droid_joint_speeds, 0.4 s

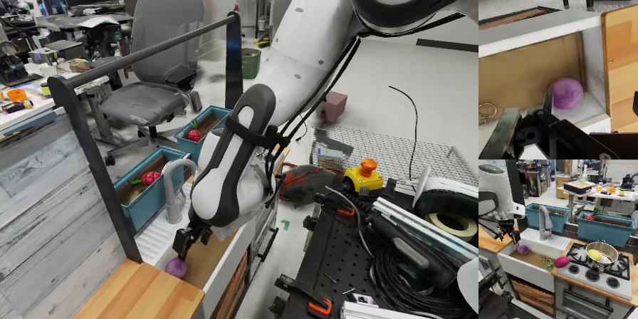R joints -10 55 18 -112 13 177 -6, 601 116 61, 16 27 -95, 11 95 29, 83. Camera 282 445 695, 39 -70 -60, -87 -49 0

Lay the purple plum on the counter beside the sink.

[0.00, 0.50, -0.02, 0.80, -0.04, -0.45, -0.08, 0.09]
